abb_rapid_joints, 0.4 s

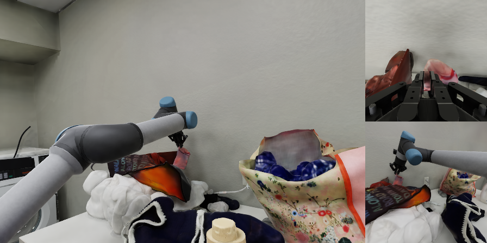R joints -167 -35 27 -119 -79 6, 897 391 307, 53 31 -79, 24 -95 -21, 9. Camera 31 -507 444, 71 71 -1, 70 -71 -6
MoveAbsJ [-167.1,-35.0,26.9,-118.8,-79.2,6.3], vmax, fine, tool0;
g_MoveTo 9.5;

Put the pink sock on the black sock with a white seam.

MoveAbsJ [-167.8,-30.6,25.3,-118.1,-75.4,5.7], vmax, fine, tool0;
g_MoveTo 0.0;
